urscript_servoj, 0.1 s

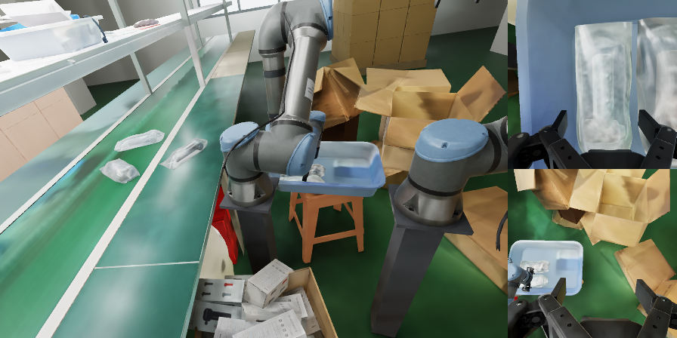R joints -72 -53 -112 -76 82 15, 371 -306 435, 50 2 -87, 1 -100 -1, 87. L joints -96 -140 -130 -7 99 -97, 384 119 -217, -10 17 -98, 99 1 -10, 88. Camera -568 -6 543, 75 30 -58, 27 -95 -14
servoj([-1.2513, -0.9235, -1.9525, -1.3327, 1.4340, 0.2556]) # right
rq_move(1) # right
servoj([-1.6674, -2.4451, -2.2632, -0.1261, 1.7361, -1.6976]) # left
rq_move(0) # left

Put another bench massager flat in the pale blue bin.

servoj([-1.6674, -2.4028, -2.2750, -0.1562, 1.7362, -1.6970]) # left
